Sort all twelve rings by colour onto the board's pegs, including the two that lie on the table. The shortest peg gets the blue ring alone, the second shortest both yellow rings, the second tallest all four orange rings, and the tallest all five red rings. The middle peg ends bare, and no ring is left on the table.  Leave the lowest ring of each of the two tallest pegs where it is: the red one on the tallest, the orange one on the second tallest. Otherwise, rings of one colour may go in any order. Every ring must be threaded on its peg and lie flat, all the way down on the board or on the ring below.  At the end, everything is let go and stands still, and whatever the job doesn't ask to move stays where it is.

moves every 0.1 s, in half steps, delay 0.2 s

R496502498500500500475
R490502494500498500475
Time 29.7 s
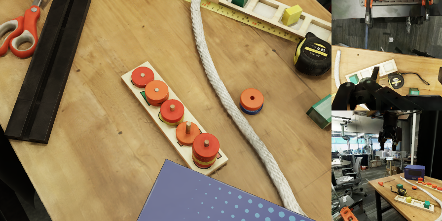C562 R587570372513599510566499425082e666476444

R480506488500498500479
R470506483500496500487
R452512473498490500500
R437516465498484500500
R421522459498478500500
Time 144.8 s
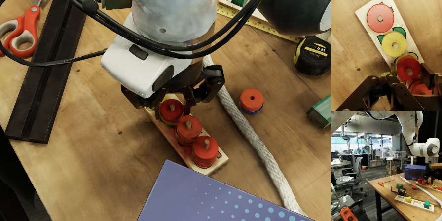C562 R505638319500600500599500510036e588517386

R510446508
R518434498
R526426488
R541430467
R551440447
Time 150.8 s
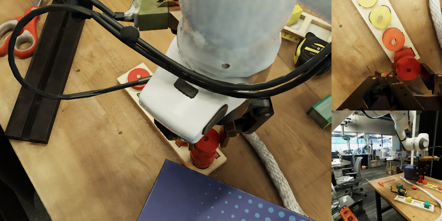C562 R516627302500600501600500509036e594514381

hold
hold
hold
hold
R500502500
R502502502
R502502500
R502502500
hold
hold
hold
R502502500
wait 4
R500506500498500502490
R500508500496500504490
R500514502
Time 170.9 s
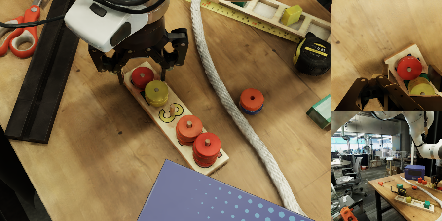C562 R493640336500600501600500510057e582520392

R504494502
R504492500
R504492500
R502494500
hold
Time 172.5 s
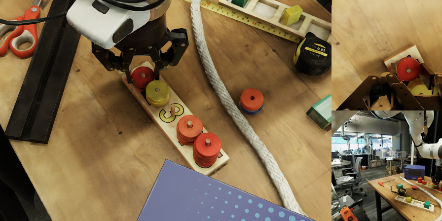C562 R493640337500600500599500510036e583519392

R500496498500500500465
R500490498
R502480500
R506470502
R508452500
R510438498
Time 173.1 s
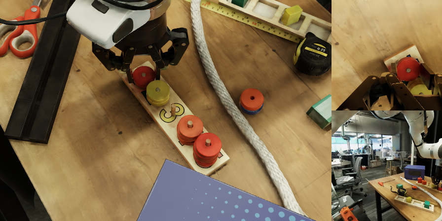C562 R493639337500600500599500510036e583518392

R526426476
R541420455
R555430437
R561442427
R563456425
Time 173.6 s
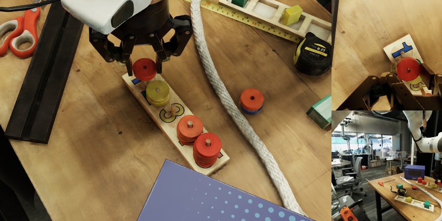C562 R495629333501600500599500512036e586514393

R547474449
R545482451502506502490
R545486449502506502490
R549484439502506502490
R553488433502506502490
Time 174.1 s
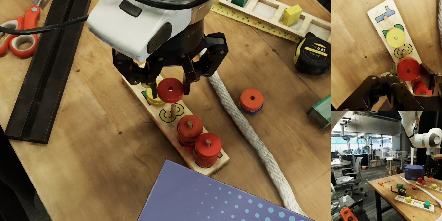C562 R505622319501600499599499513036e591510388

R547490437502506502490
R537494447502506502490
R521496466502506504490
R512502474502506504490
R508508480502506504490
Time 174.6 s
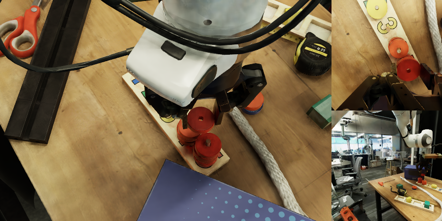C562 R514622308502600499599498513036e593510385

R506512480502506504490
R506514482502506504490
R502518486502506504490
R500522490502506504490
R496522492502506506490
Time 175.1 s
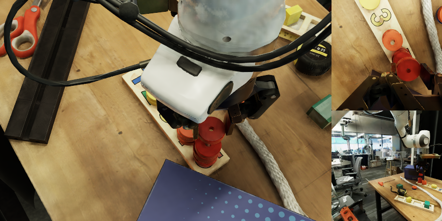C562 R517622304502600500599498513036e595510383

R494522494500506506490
R492520494500504506490
R490516494500504506490
R490512492500504508490
R488510492500504508490
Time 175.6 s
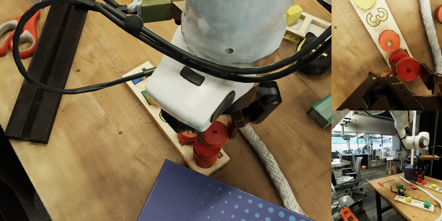C562 R519625304503600500599497512036e594511382

R488508492500504508490
R488508492500504508490
R488508492500504508490
R490508494500504506490
R494506496
R496502498
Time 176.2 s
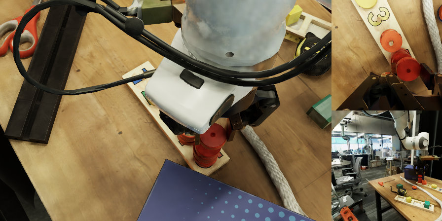C562 R518626304502600500599498511035e594512382

hold
hold
hold
hold
R498502500
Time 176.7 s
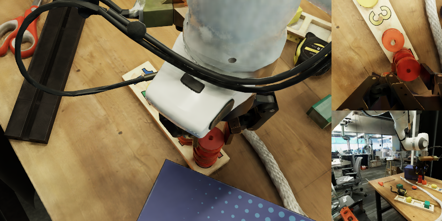C562 R517627303500600500599500510035e594513382

R496504500
R496504500
R496504500
R496504500
R496504500
R496504500
R496504500
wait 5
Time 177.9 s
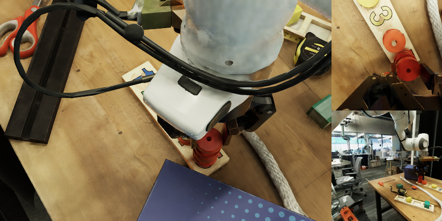C562 R517627303500600500600500510035e594513381

hold
R502502500
hold
R502504500
R500508500498500502490
R500512500
R500514500
R500514502498500502490
R502512502
R502508504502500498490
R504504504
R504502504
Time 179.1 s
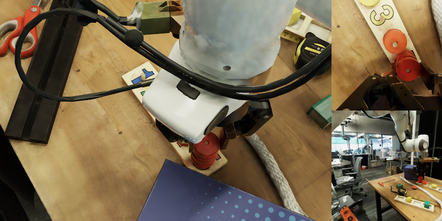C562 R516629303500600499600500510035e593514381

R504500504
R504500504
R504500504
R502500504
hold
hold
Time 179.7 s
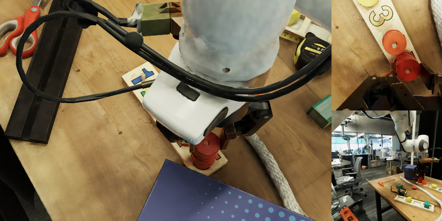C562 R517630303500600500600500510035e593515381

hold
hold
R500500500500500500522
R500498500500500502522
R500494500500498502522
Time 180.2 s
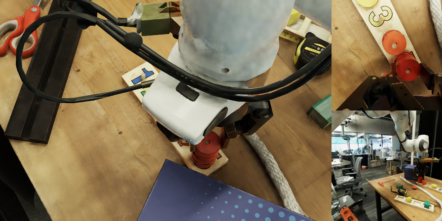C562 R517630303501600500600499510035e593515381

R500488500500500500515
R502476500500502500507
R502464500500506500500
R508460506500518500500
R516456512500530500500
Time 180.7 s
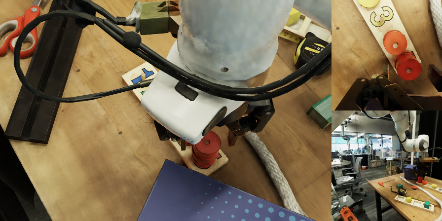C562 R516629303500600500600500510057e593515381

R524462520500540500500
R532468527500546500500
R541476533498550498500
R545482535498552498500
R545488539496552500500
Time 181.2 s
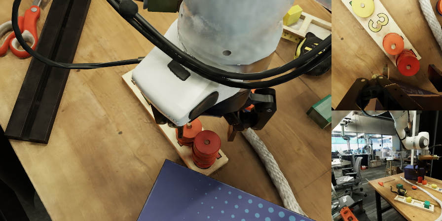C562 R516624305500600501600500491057e595512382

R545492541496552502500
R549498543496554502500
R551500545496554502500
R551502545496554500500
R551502545496552500500
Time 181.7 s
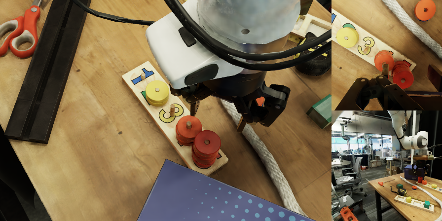C562 R521625311500600502592501461057e599506383

R551504545496552502500
R549504545494552502500
R549506543494554502500
R549506541494554502500
R545504539496554502500
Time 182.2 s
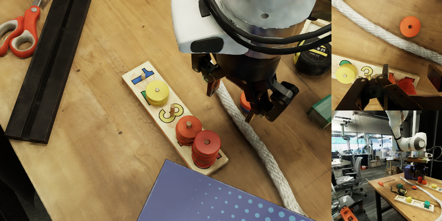C562 R526628318501600503576501435057e603501384

R543504535496552502500
R536498525496538502500
R534496523494538502500
R530496521494538502500
R528496518494534502500
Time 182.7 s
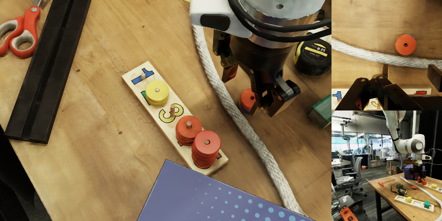C562 R531631323501600503555502416057e606498385

R526498516496528502500
R524500512496524502500
R522500510496520502500
R520502506494514502500
R520502506494510500500
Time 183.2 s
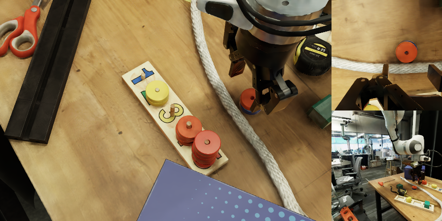C562 R533633325501600503541502409057e607497384

R518500504494508500500
R516496504496506500500
R512494502496506502500
R512494502496506502500
R512494502496506502500
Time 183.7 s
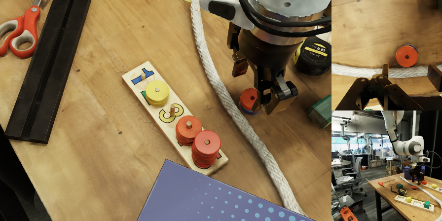C562 R534634326501600502538502407057e607497384

R512494502496504502500
R512494502
R510492502
R508492502
R504494502
hold
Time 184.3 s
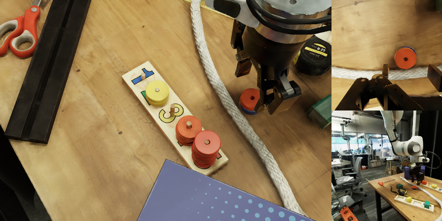C562 R535634326500600501536501407057e608497385

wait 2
R498504498
R498504498
R498504498
R498504498
R498504498
R498504498
R498504498
R498504498
R498504498
R498502498
R496502498
R496500498
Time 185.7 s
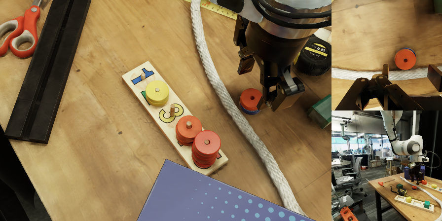C562 R536633327500600501536501407057e609496385

R496500498
R498504498
R500510498
R502520500
R504526500
R504526498
R504524498
R504520496
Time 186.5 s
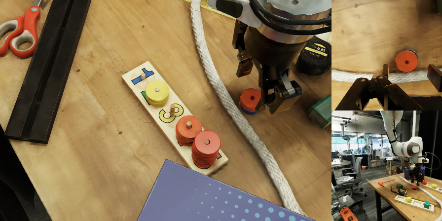C562 R536636327500600501536501407057e608497384

R504518496
R504516496
R502516496
R502512496
R502506496
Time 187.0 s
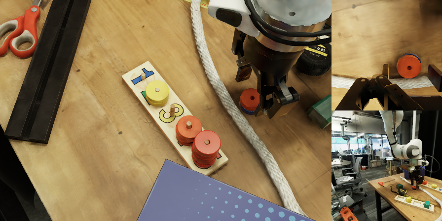C562 R536639327500600501536501407057e607499383

R502502494
R502500494
R502498494
R502500496
hold
hold
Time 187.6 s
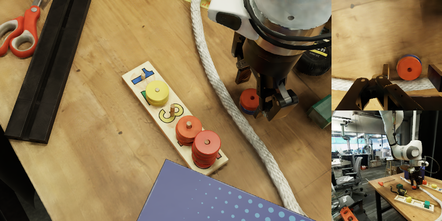C562 R536641327500600501536501407057e607499382

hold
hold
hold
R498500500498500500460
R500500500500500500460
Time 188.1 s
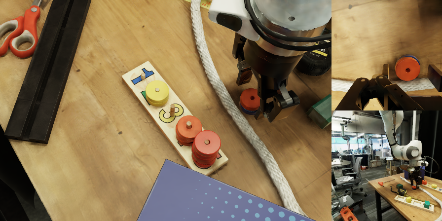C562 R536641327500600501536501407057e606499382

R500500500500500500460
R500500500500500500460
R500500500500500500463
R502500500500500500464
R502500500500500500464
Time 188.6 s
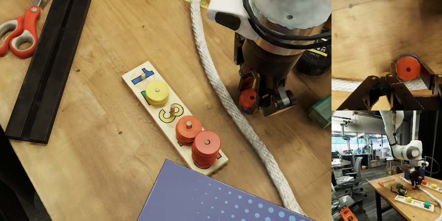C562 R536641327500600500536500407036e606499383

R502494500500500500464
R502488500
R500478500
R502466500
R498450500500490500490
R498436500500482498490
R494434500502470498490
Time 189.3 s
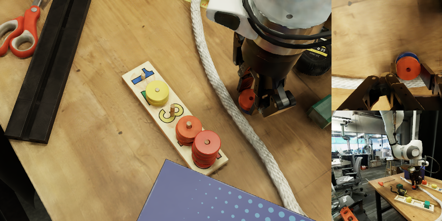C562 R535640326499600500536500407036e606499383

R490438500504462498490
R482448498504456498490
R478456496504452498490
R472462494504452498490
R468466491506450500490
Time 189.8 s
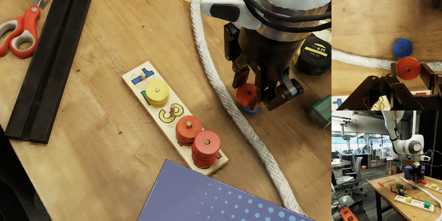C562 R533632323499600498552499414036e607497385

R464472487506450500490
R460478483506450500490
R456484481506452500490
R452490481506452500490
R450494479506452500490
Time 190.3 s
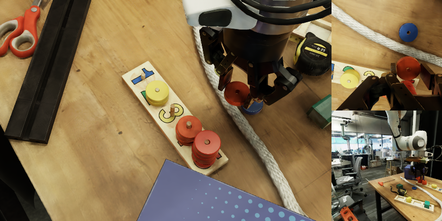C562 R527625320500600498575499434036e605497387

R450496479506452500490
R452498479506450500490
R452498479506450500490
R456500481506452500490
R458502481504452500490
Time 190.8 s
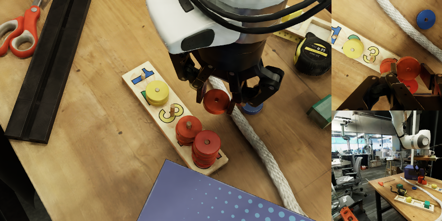C562 R519623315500600498593499463036e599503386

R462506485504452500490
R464508487506452500490
R468514491506452500490
R474518494506456500490
R480516498506468500490
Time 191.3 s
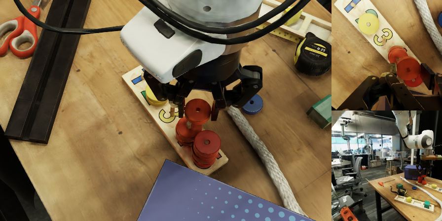C562 R513623311500600498600499493036e594508386

R488518502506480500490
R494516504506490502490
R498516506506494502490
R500516506506498502490
R500514506
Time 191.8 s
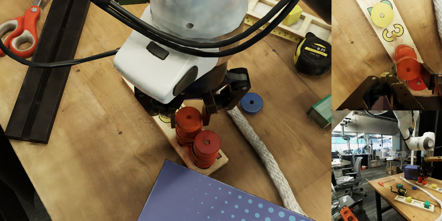C562 R510627310501600498600499509036e591513385

R498510506
R496506504
R496504504
R494502504
R494502504
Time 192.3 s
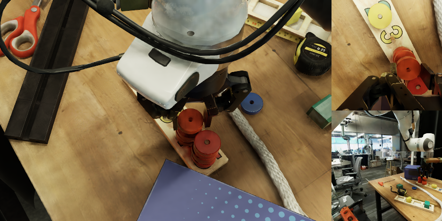C562 R511629311502600499600498509036e591513385

R494502504
R496502502
hold
hold
hold
hold
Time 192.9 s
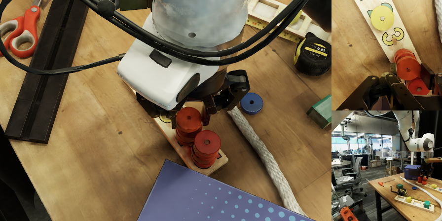C562 R511629311500600500599500511036e591514385

R500504498
R502508498
R502508500
R500506500
hold
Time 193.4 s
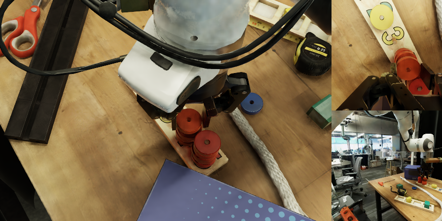C562 R511629311500600500600500510036e591514384

hold
hold
R500498502
R502498504
R502498504
R502498504
R502498504
R502498504
R502498504
R502498504
R502498504
R502498504
R502498504
R502498504
R502498504
R502498502
R502498502
R502498502
R502498502
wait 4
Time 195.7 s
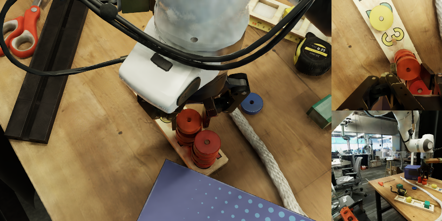C562 R511630311500600501600500510036e591514384

R500500498
R500504498
R500504498
R498504498
R498504498
R498504498
R498504498
R498504498
R498504498
R498504498
R498504498
R498504498
R498504498
R498504498
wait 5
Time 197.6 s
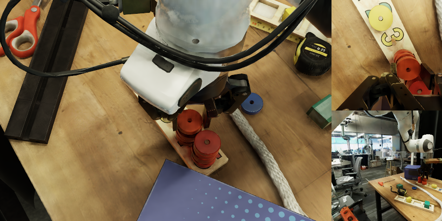C562 R511630311500600501600500510036e591514384

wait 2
R498504498498500500490
R498508498496500502490
R500512500
R500514502
R504512504500500498490
R506508506
R506504504
R504500504
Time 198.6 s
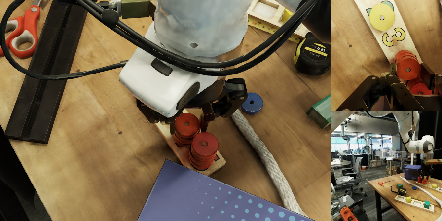C562 R510632311499600500600501510036e590515384

R504498504
R504500504
R504500504
R504500504
R504500504
R504500504
R504498502
R504498502
R504498502
R504498502
R504498502
R504498502
R504498502
R504498502
R504498502
R504498502
R504498502
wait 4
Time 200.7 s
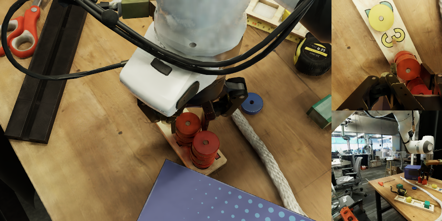C562 R511633311500600500600500510036e590515384

hold
hold
hold
R498498498500500500522
R498498498500500500522
R498492498500500500522
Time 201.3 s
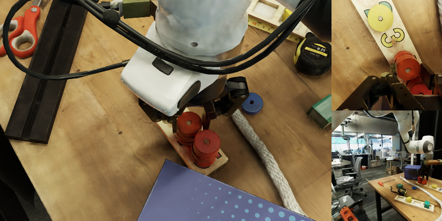C562 R511633312500600500600500510036e590515384

R498488498500500500515
R500478498500502500507
R500468500500506500500
R506466502500518500500
R512466506500530500500
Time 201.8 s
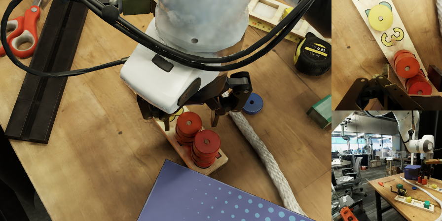C562 R511631311500600500600500510058e591514385

R520474512502542500500
R524482518502548500500
R530490523504552502500
R532494525504552502500
R534498523504554504500
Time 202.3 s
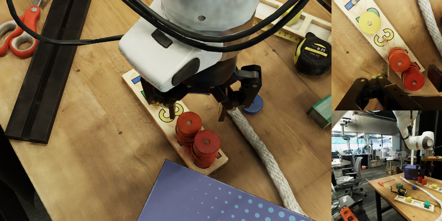C562 R514625312502600499600498491058e593509386

R534502523502554506500
R534506523502554506500
R536508525500554506500
R536510525500554506500
R536510527500554506500
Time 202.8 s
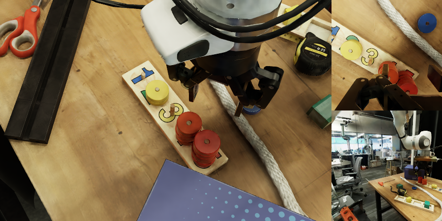C562 R521626317503600500592497461058e598504387

R536512527502552506500
R536512525502552508500
R534514521502552508500
R532514519500554508500
R528514516500554506500
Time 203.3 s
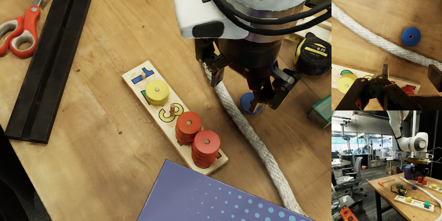C562 R528628321503600501578498437058e602499387

R524514516500552506500
R512508510500538506500
R510506506500538506500
R506506502500538506500
R504504500500534508500
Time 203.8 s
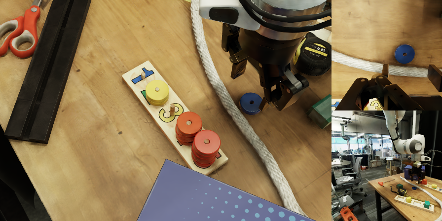C562 R535632326503600501554499416058e606497387

R502506498500526508500
R500510498500522508500
R498510498498518506500
R494510498498514506500
R490510496498508506500
